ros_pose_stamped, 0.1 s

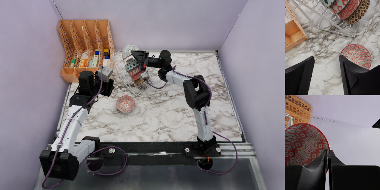R 483 91 285, 7 99 13, -37 -10 92, 5. L 312 218 224, 77 -43 -47, -51 -86 -7, 50. Camera -168 42 961, 49 -1 -87, -1 -100 0
right_pose: {position: {x: 0.4827, y: 0.0913, z: 0.2854}, orientation: {x: -0.101, y: 0.651, z: 0.734, w: 0.165}}
right_gripper: {position: 0.0049}
left_pose: {position: {x: 0.3121, y: 0.2184, z: 0.2237}, orientation: {x: 0.822, y: -0.244, z: 0.502, w: 0.109}}
left_gripper: {position: 0.0500}

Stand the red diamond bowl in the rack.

right_pose: {position: {x: 0.4843, y: 0.0973, z: 0.2497}, orientation: {x: -0.108, y: 0.656, z: 0.730, w: 0.157}}
right_gripper: {position: 0.0000}
left_pose: {position: {x: 0.3128, y: 0.2022, z: 0.1873}, orientation: {x: 0.835, y: -0.245, z: 0.463, w: 0.166}}
left_gripper: {position: 0.0504}
